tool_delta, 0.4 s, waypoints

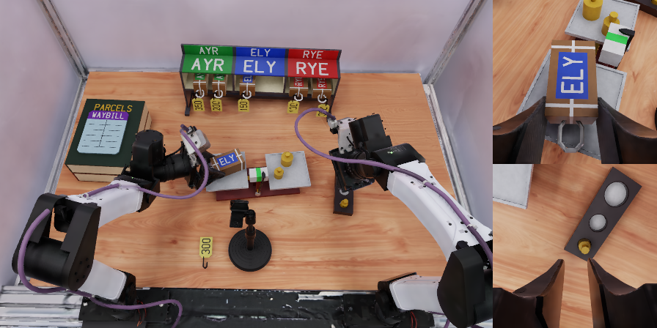R 238 837 439, -17 88 45, 94 0 35, 25. L -76 840 485, 88 28 39, 41 -2 -91, 44. Camera 965, 0 86 50, 100 0 0

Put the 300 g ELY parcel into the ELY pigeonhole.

R501501499500501500501 L519503493499500500486
